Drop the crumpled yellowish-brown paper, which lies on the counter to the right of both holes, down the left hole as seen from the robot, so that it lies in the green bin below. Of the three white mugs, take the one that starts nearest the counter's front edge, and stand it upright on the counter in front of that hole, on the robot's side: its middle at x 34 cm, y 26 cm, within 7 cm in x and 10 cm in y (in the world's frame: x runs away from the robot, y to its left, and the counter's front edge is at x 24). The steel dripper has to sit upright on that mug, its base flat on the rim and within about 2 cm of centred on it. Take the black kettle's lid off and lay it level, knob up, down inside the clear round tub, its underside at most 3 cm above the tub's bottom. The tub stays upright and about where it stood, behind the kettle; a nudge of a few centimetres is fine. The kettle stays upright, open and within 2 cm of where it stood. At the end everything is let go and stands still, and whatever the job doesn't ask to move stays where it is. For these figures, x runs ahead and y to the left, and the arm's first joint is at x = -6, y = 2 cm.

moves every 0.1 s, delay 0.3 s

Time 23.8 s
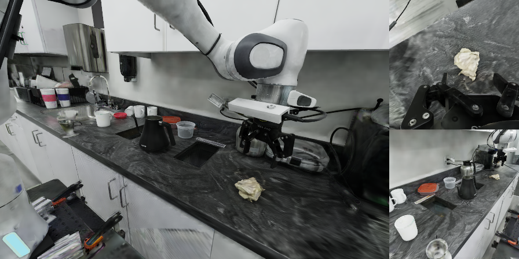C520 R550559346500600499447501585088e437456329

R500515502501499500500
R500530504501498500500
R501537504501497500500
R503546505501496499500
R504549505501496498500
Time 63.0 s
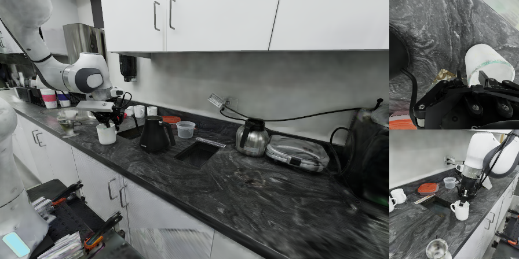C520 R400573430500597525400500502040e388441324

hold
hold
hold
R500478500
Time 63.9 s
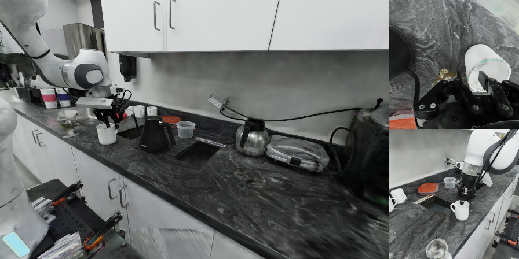C520 R400568430500597523400500502041e387441319

R446486508499507501528
R445497510498507502519
R446500512497507502510
R447501514497507502500
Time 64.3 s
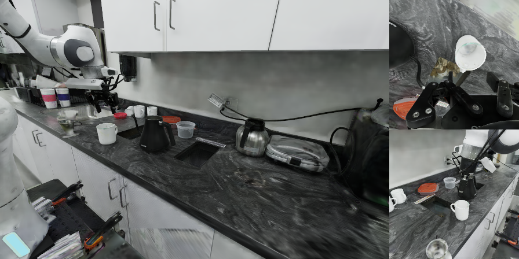C520 R392552430502597523400500507073e382441308

R447502515497507501500
R446502516497507501500
R445503516497506502500
R444502516497506502500
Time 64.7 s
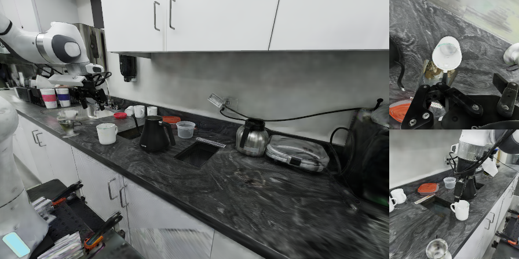C520 R376550432504598521401500517088e379441309

R444503516497507502500
R444503516497507502500
R443503516497507502500
R443503517496507503500
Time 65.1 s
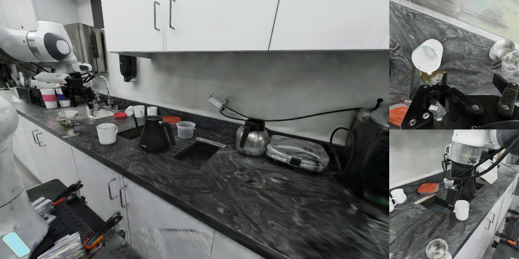C520 R363550434505598520403500523088e379441313

R445503516496506503500
R456503515497504503500
R461504513497503503500
R465504512497503503500
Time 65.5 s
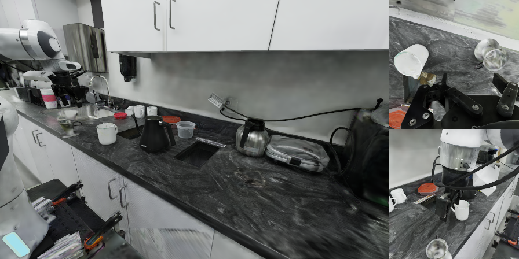C520 R349549436507598518405501531088e379441320

R466504510497503502500
R468503509498502502500
R471503508498501502500
R474504507498501502500
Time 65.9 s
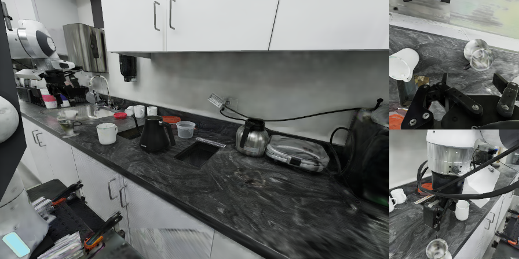C520 R340549439507599516407501536088e380442326

R477504506
R478504506
R478504505498500502500
R478504505
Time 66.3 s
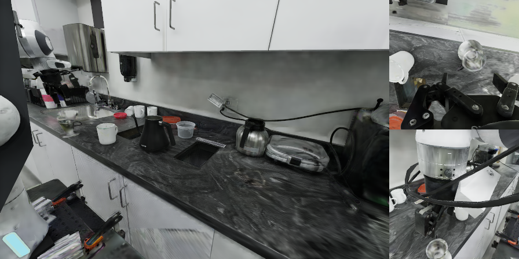C520 R335549440507599515408501538088e381443330

R481504505
R484504504
R486504504
R488504503
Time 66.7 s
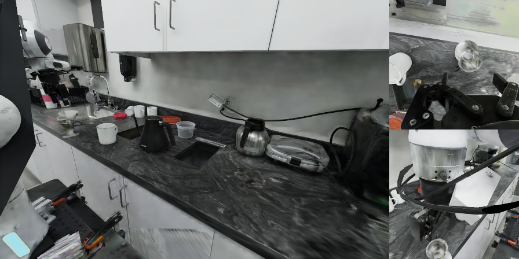C520 R332549440507599514408501540088e381443333

R488503503
R488503502
R489503502
R493503502
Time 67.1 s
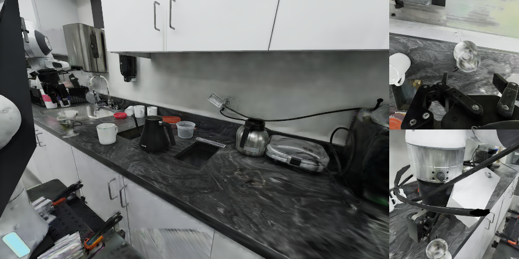C520 R332549441507599514408500540088e382443334

R497502502
hold
hold
hold
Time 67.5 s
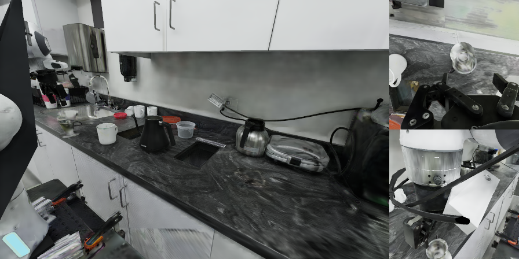C520 R329550441505599513408500539088e382444336

R502499499
R502499499
R502499499
R502499499
R502499499
R502499499
R502499499
R503514501
R504529503
R503535503
R500543506
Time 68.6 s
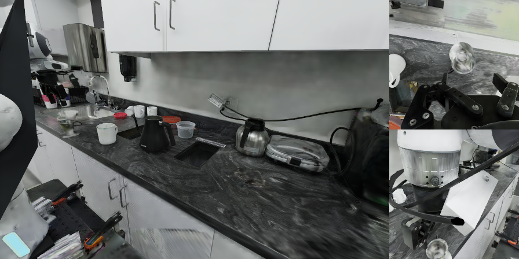C520 R328550442505599513408500539088e382444337

R497544507501500503500
R495538507501500503500
R493534506501500503500
R492529505501500503500
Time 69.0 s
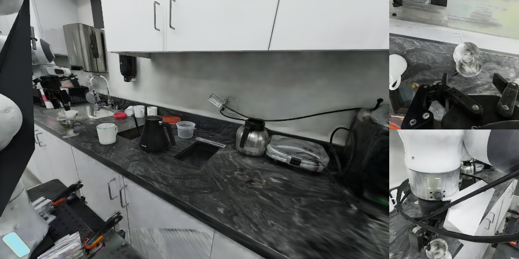C520 R331558442508599512408503539088e383445341

R492525505501500503500
R493519504501500503500
R493517504501500503500
R493515504501500503500
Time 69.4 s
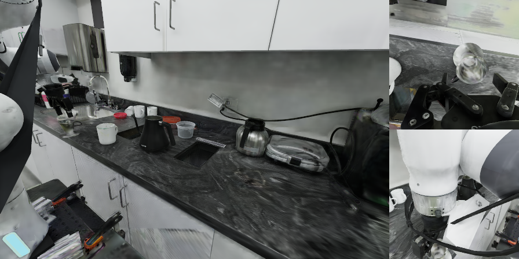C520 R332566443508599512408503539088e385448347

R493515504502499503500
R493516504502499503500
R493516504501500503500
R493516503501500503500
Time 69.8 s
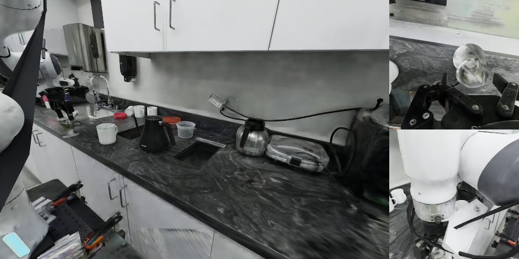C520 R332570444508599512408503540088e385449349

R493513503501500503500
R492510503501499504500
R492509502501499503500
R492508502501499503500
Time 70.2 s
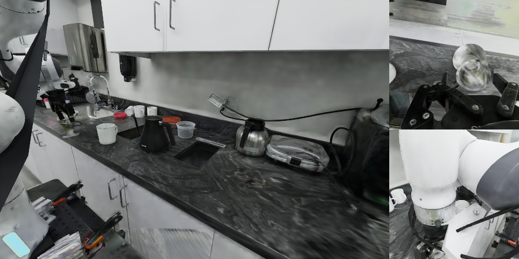C520 R332573444508599512408503540088e385450351

R493508501501499503500
R493508501501500503500
R494508501
R497505501
R498502500
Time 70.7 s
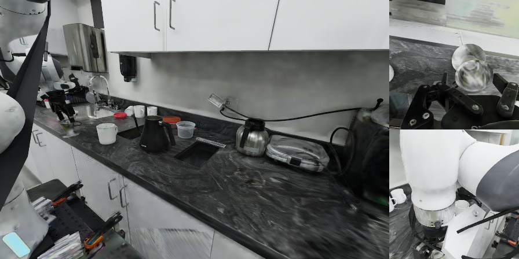C520 R332573444507599513408502539088e385450352

hold
R500498500
R501498500
R501498500
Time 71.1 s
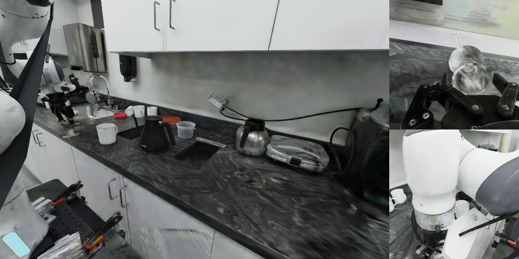C520 R330575445505599513408500539088e386451353

R502498500
R502498500
R502498500
R501498500
R501498500
R501498499
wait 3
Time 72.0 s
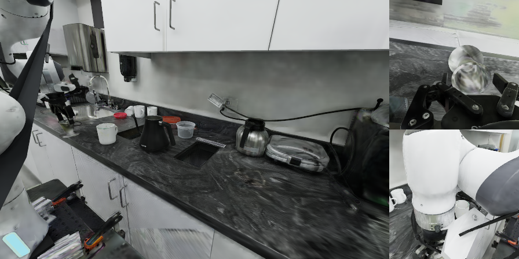C520 R330575445505599513408499540088e386451353

hold
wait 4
R500500500500500500474
R500500500500500500474
R500500500500500500476
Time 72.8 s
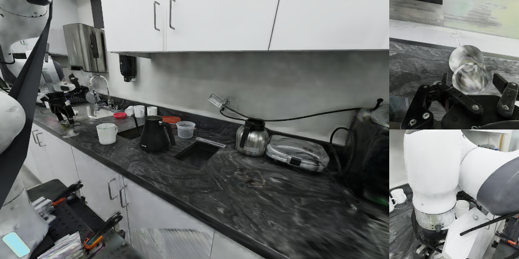C520 R330575445505599513408500540088e385451353

R500500500500500500486
R500500500500500500489
R500500500500500500489
R500500500500500500489
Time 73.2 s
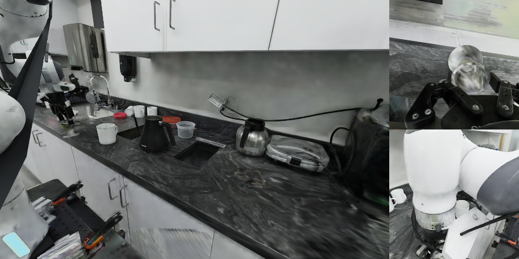C520 R331575445506599514408500540072e385450353

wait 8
R503478499
R506457498
R516439495
R526429492
R540432488
R549440484499497500490
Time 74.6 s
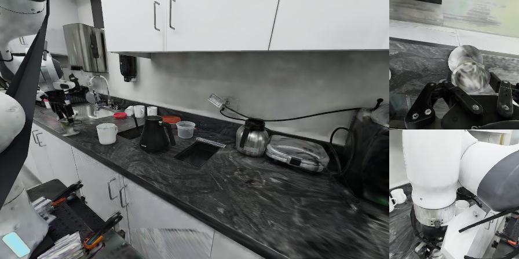C520 R331570445505599514409499541072e385449349

R553456481498497500490
R553469480498497500490
R549477481
R547485482
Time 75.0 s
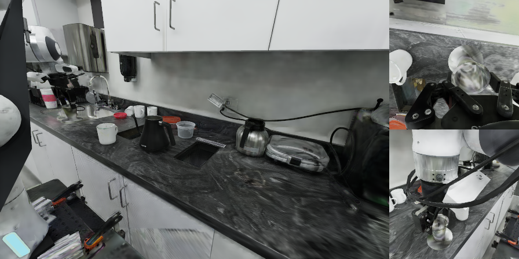C520 R341551444505599514409499541072e383443334

R546490483
R544494484
R532496487
R527498489
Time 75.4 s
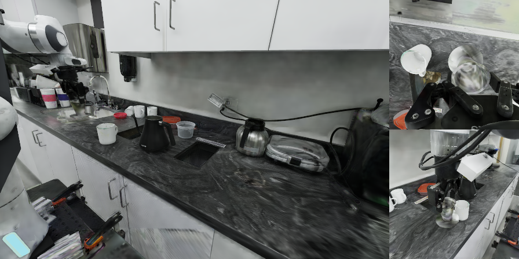C520 R356544439506599514409500541072e380441321

R522499490
R520499492499497501490
R518499493
R515499495
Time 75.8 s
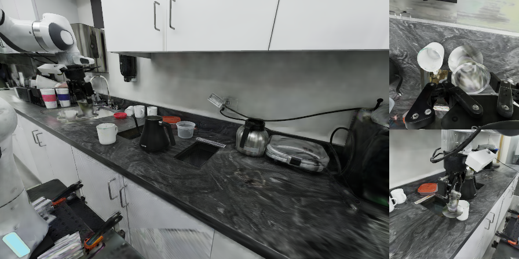C520 R366543436507599514409500541072e380441315

R512499496500498502490
R510499497500498502490
R510500498500497502490
R509500499500497502490
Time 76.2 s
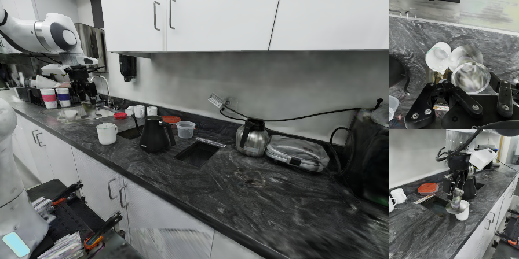C520 R372543434507599513409501541072e379441313

R509500500500497502490
R506499501500497502490
R503499502500497502490
R501499502500497502490
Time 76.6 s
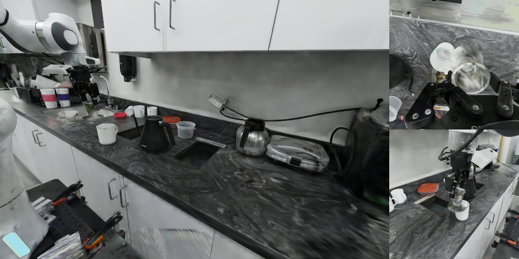C520 R375543433507599513409501541072e379441311

R500499502500497502490
R500499502500497502490
R500499503500498502490
R500499503
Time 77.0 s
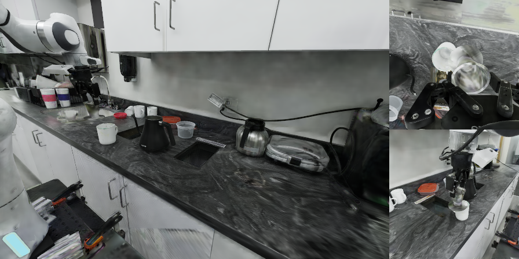C520 R376543432507599513409501541072e379441311

R500500502
R498500502
R498499502
R498499502
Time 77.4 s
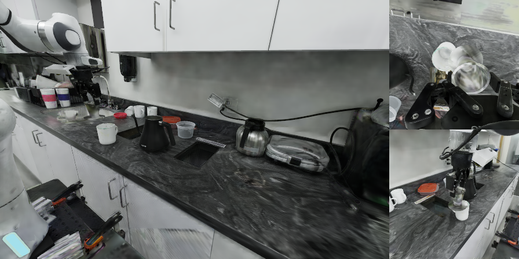C520 R377543432506599513408500540072e379441311

R499499502
R499499502
R500499502
hold
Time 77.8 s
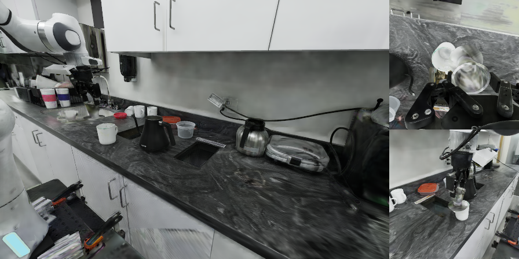C520 R376543432505599513408500539072e379441311

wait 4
R514503496
R526506493
R530507491
R533509489
R529510488
R525510488
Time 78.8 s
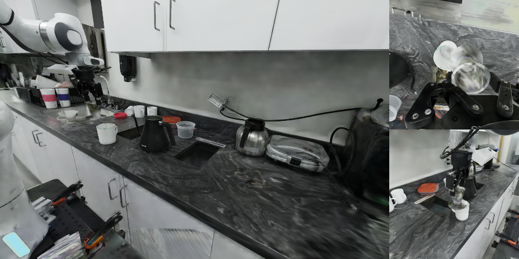C520 R379543433505599513408500540072e379441311

R520509488
R516507489
R510508491
R507509492
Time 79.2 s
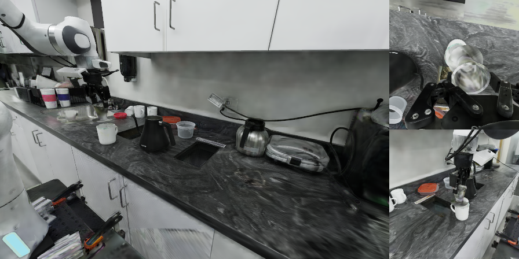C520 R388546431505599512408500540072e380441311

R504511493
R504512494
R504513494
R503512495
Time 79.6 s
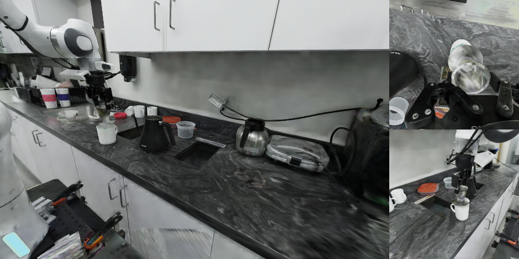C520 R390548430505599512408500540072e380441311

R503509496
R502507497
R502506497
R502505498
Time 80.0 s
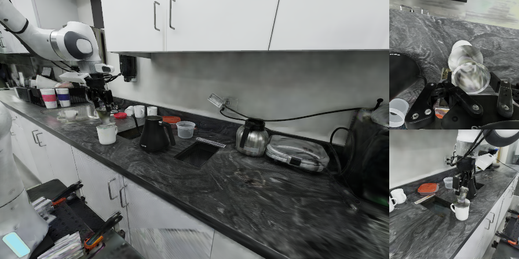C520 R391550429505599513409500540072e380441311

R502505497
R502505498
R501503498
R501502499
hold
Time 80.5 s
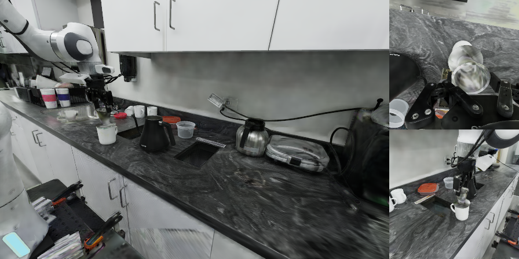C520 R391551429505599513408500540072e380441311

hold
hold
hold
hold
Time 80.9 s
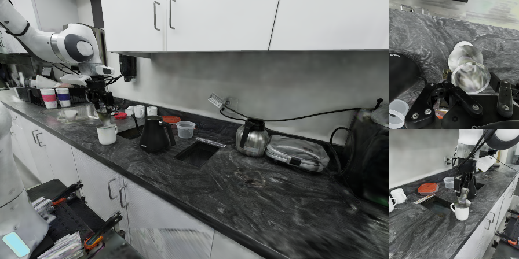C520 R392552429505599513408500540072e380441311

hold
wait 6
R500500500500500500515
R500500500500500500515
R500500500500500500515
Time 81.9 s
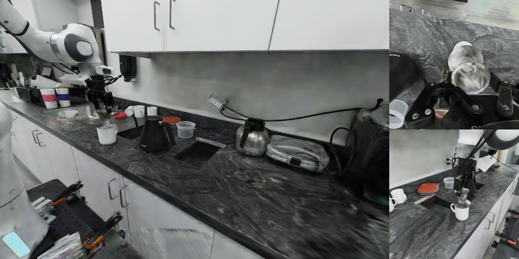C520 R392551429505599513408500539072e380441311

R500500500500500500508
hold
hold
hold
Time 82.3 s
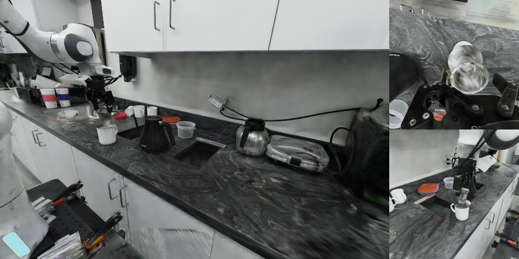C520 R392551429505599513408500539088e380441311

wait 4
R499488499
R499476497
R498458494
R497444490
R495434487
R494430485
R494449487
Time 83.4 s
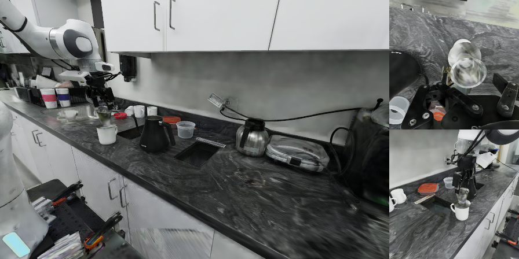C520 R392546429506599514408500540087e380441308

R495470489
R497488492
R498498493497499502500
R498500494497499502500
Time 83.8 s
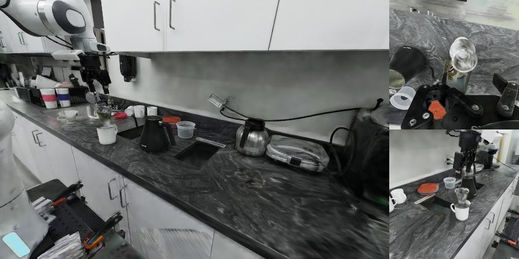C520 R391528427507599515408500540087e377442300

R498500494497500502500
R498499496
R498498498
R499497500
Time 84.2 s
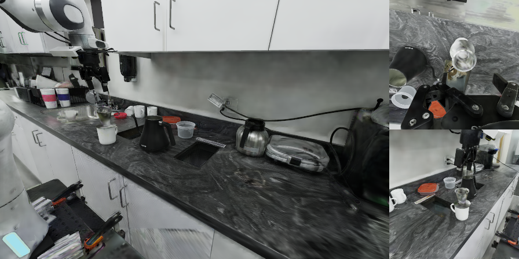C520 R391527426506599515408500539087e377443299

R500498501
hold
hold
hold
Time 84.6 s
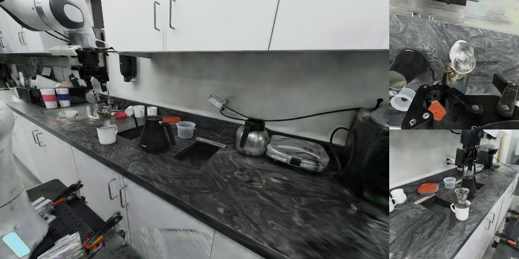C520 R390527425505599513408499539087e377443299

hold
hold
hold
hold
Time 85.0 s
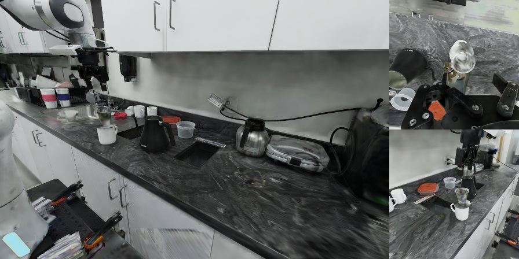C520 R390526425505599513408499539087e377443299

hold
hold
hold
hold
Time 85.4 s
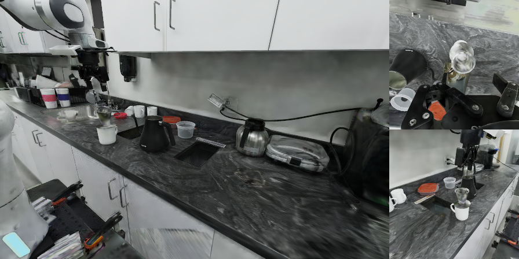C520 R390527425505599513408499539087e377443299

hold
hold
hold
